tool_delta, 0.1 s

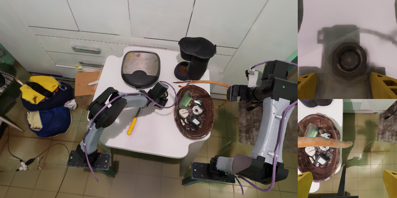R 406 654 375, 4 90 43, 99 0 -10, 93. L 73 947 527, 29 80 53, 84 5 -54, 66. Camera 965, 1 88 48, 100 -1 0

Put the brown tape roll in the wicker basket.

R500500500 L531504489497510498499
